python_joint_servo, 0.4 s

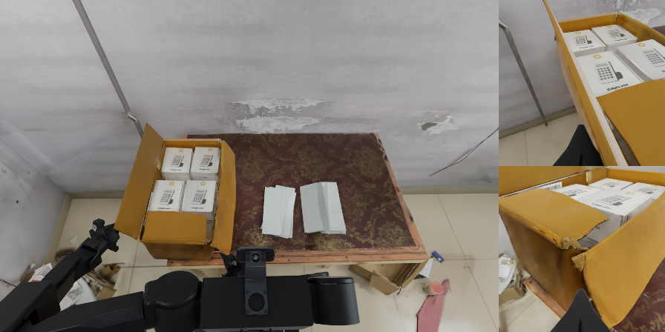R joints -13 11 96 -122 17 -57 51, 200 107 234, 74 61 -28, 63 -77 -2, 0. L joints 51 -106 -92 104 74 -18 23, 302 483 303, 87 -34 -36, -37 -93 0, 0. Camera -105 36 1309, 55 -3 -83, -2 -100 2
right.servo_j([-0.235, 0.191, 1.679, -2.128, 0.290, -1.000, 0.895])
right.gripper.move(0.000)
left.servo_j([0.899, -1.847, -1.612, 1.823, 1.298, -0.313, 0.393])
left.gripper.move(0.000)

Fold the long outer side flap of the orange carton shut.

right.servo_j([-0.137, 0.191, 1.692, -1.907, 0.152, -1.119, 0.499])
left.servo_j([0.912, -1.864, -1.500, 2.040, 1.369, -0.159, 0.128])
